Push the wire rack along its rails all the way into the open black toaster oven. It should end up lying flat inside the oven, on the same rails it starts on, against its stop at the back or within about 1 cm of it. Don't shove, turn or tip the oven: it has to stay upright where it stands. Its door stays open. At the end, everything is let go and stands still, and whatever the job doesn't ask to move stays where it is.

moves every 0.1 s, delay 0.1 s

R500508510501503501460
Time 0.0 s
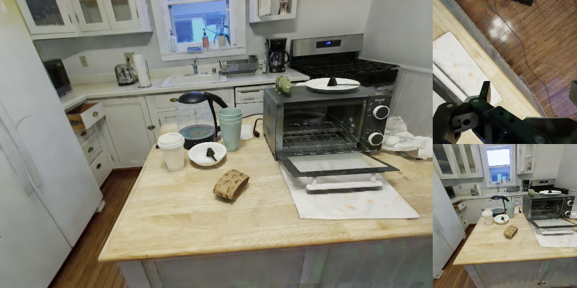C527 R582531309490599495443491418088e675454230

R500516520502505502460
R500529537504511504460
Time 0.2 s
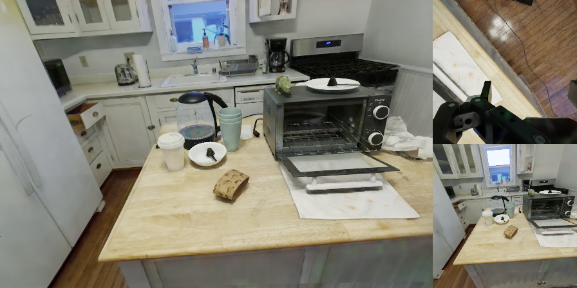C527 R582532310489599496442491419077e675453230

R501540551506515505460
R503549563508520506460
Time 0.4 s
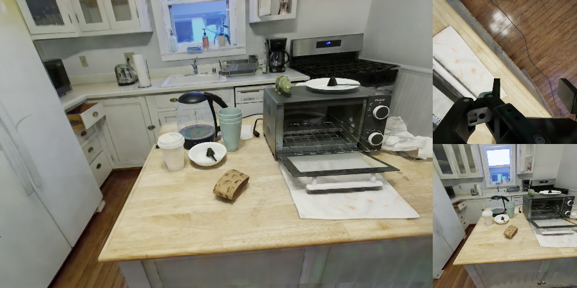C527 R581537316485599500438491422058e672451231

R504553568509523506460
R505555570509525506460
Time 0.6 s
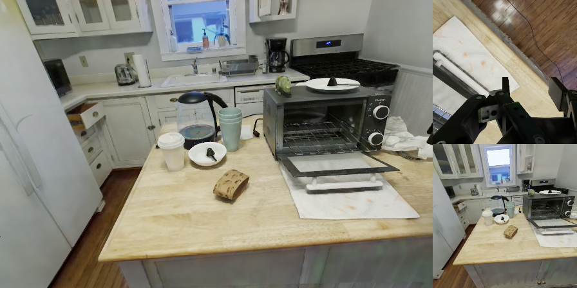C527 R580542323482598505432491427045e668449232

R505555569509527506460
R504554567509527507470
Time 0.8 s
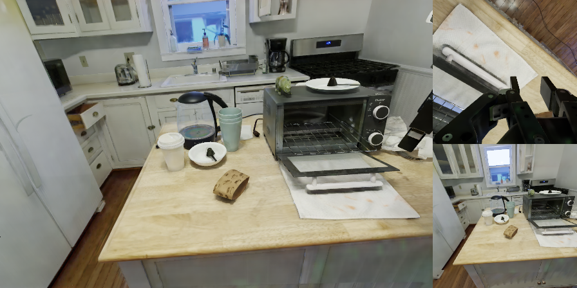C527 R581550333479597512424491436026e662444237

R503552565509528508479
R502551562509528508488
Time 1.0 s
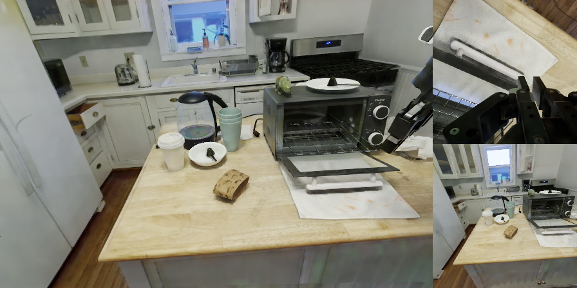C527 R581558345476594523415491448004e652439247

R502549560509529509500
R501546554508527508500
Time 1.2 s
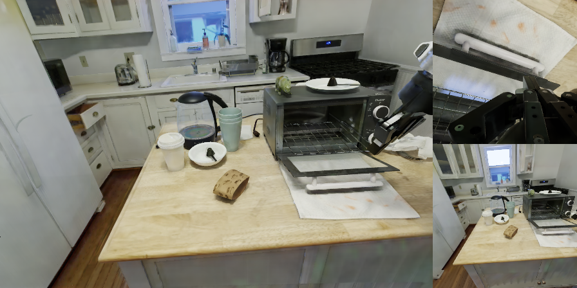C527 R581563351475592530410490457001e645436255

R500543550508525508500
R498536544507522507500
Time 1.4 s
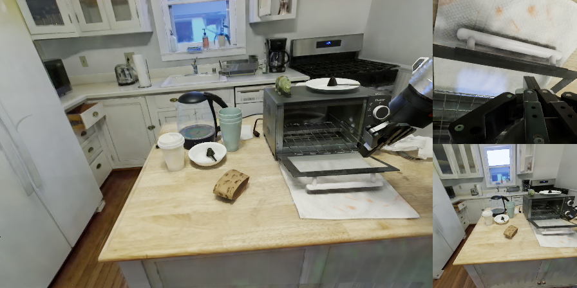C527 R582571359476589539405487472001e635435269

R497531539506519506500
R496523530504514504500
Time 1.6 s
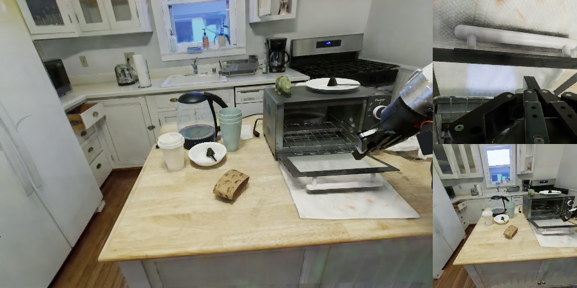C527 R582575364477587545403484481001e628437279

R496515523503510503500
R497508516502506502500
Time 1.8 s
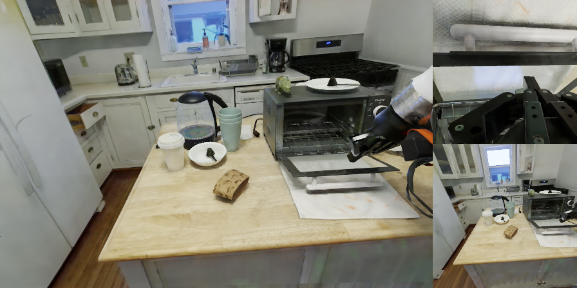C527 R581579367479586547402484485001e624438285

R498502511501504502500
R499499508501503502500
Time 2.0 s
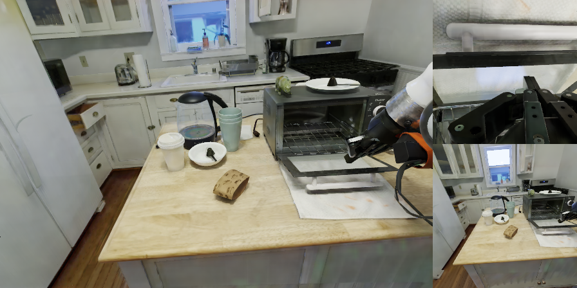C527 R581580369479586547402483487001e622439287

R500498507501502501500
R500498506
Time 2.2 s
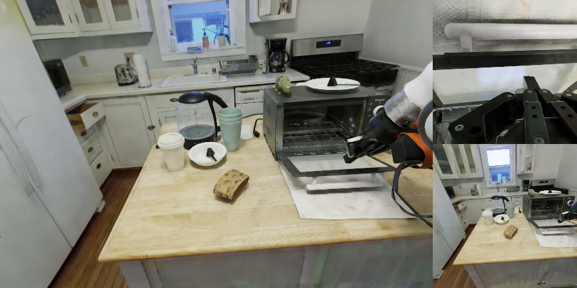C527 R581580369479585548402483487001e622439288

R500498506
R500498505
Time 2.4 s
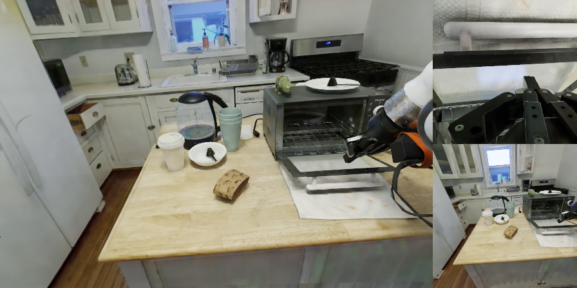C527 R581579369479585548402483488001e622440288

R500499503
R500500502
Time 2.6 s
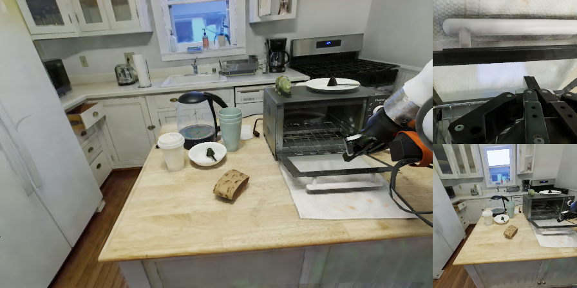C527 R581579370479585548402482488001e622440288

hold
hold
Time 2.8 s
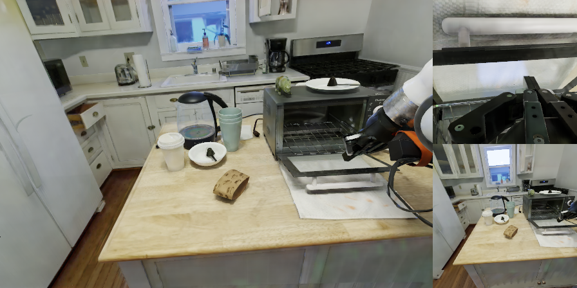C527 R581579370479585548402482489001e622440288

hold
hold
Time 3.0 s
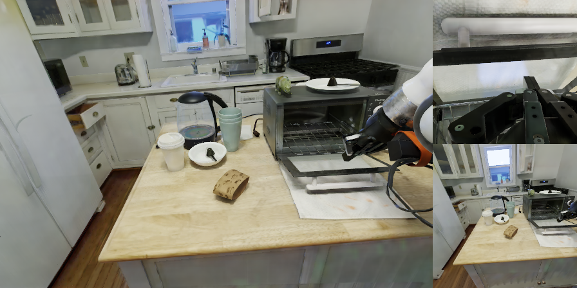C527 R581579370479585548402482489001e622440288

hold
R500509505500500500500
R499518511
R498521517
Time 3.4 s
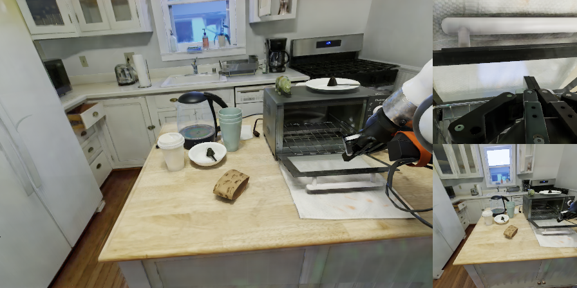C527 R581580371479585549402482489001e621440290

R497521522
R496515528
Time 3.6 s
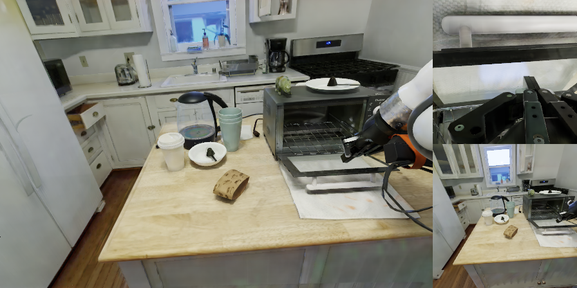C527 R581583374480585549402483489001e620442294

R496509532
R496503539
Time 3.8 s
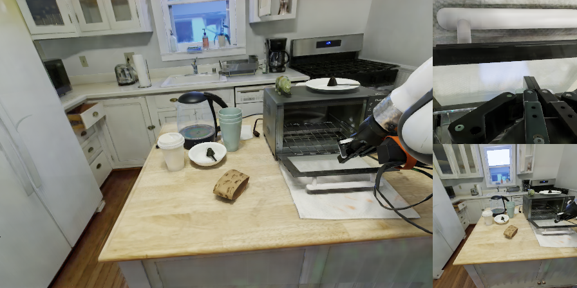C527 R581584377480585549402483490001e619444297

R498501543
R499500546
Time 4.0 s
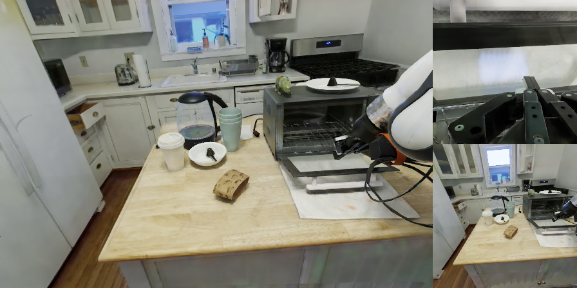C527 R580584384479584550402482490001e619445301

R500499549
R501500549
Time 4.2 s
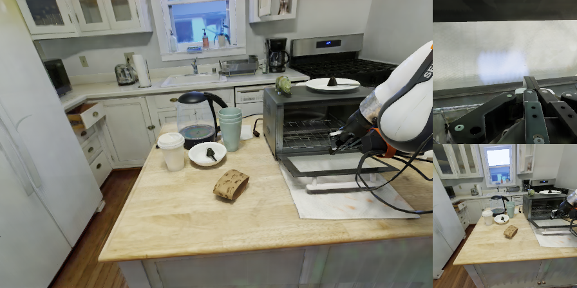C527 R580584389479584550402482490001e619446303

R500501549
R500502545
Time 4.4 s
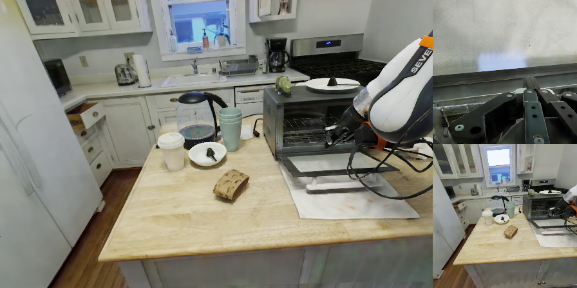C527 R580583398479584550402481490001e620448306

R500503541
R500504531
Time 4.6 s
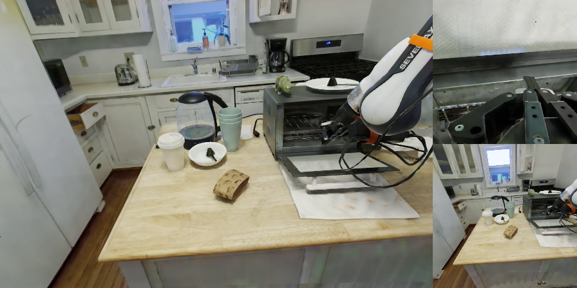C527 R580583403479584550402481490001e621449308

R500504523
R499504515
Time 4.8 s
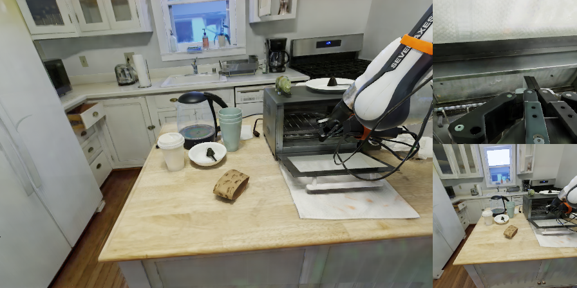C527 R580583408479584550402481491001e621450311

R499503509
R499502504
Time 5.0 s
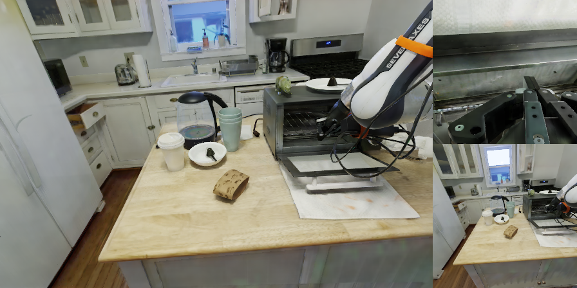C527 R580584410479584550402481491001e621452312

R499500502
R499499502
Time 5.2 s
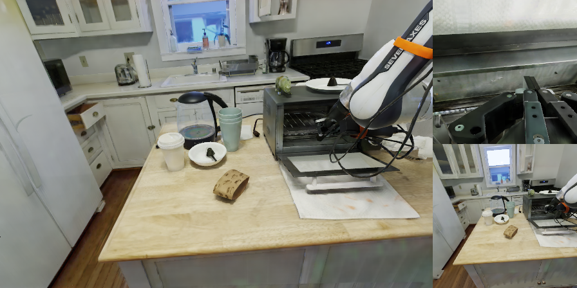C527 R580584411479584550402481491001e621452313

R499499502
R500499502
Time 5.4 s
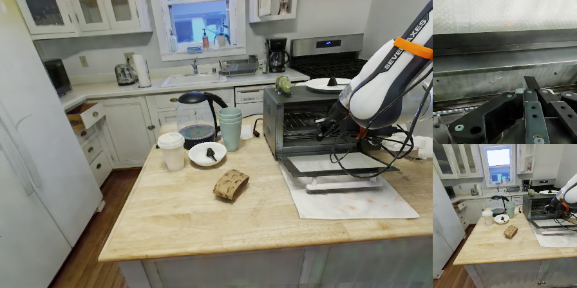C527 R580584411479584549402481490001e621452313

R501499501
hold
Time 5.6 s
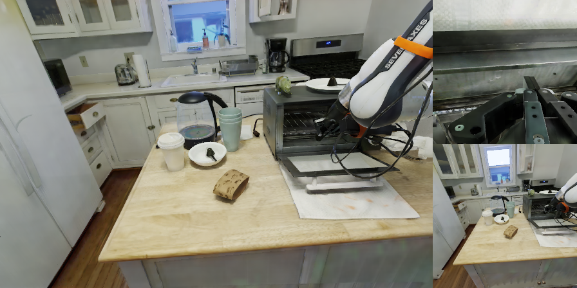C527 R580584411479585548402482488001e621452313

hold
hold
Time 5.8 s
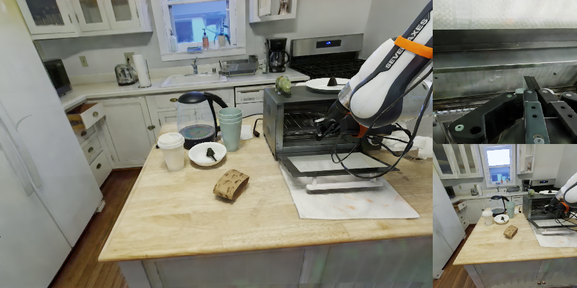C527 R580584411479585548402482488001e621452313

hold
hold
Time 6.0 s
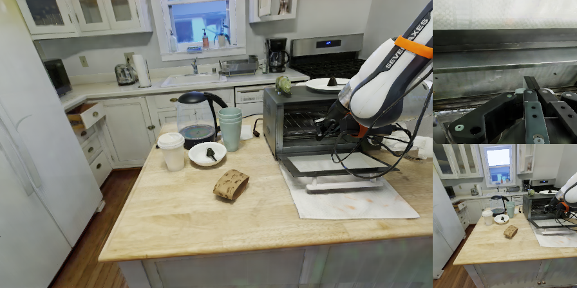C527 R580584411479585548402482488001e621452313

hold
hold
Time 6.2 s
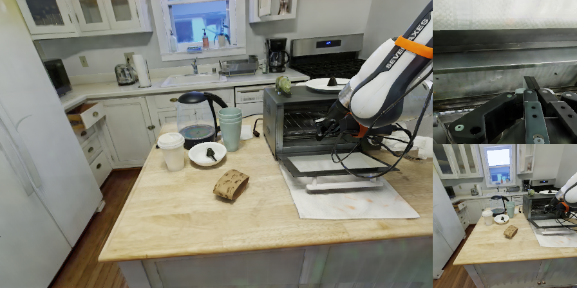C527 R580584411479585548402482489001e621452313

hold
R500496489501501500540
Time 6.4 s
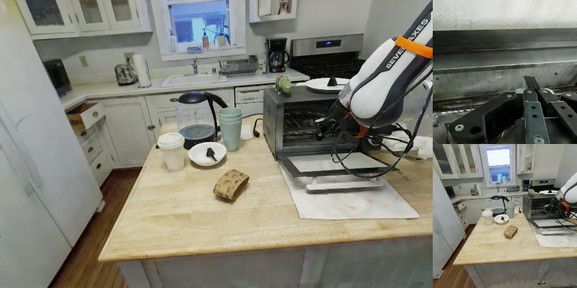C527 R580584411479585548402482489001e621452313

R499494478501501500540
R499486461501501500540
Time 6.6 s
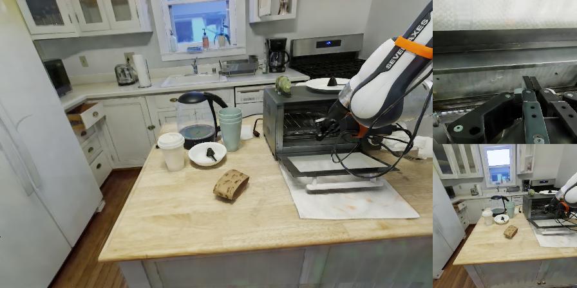C527 R580584411479585548402482489012e620451312

R499480446501500500540
R501474442500501500540
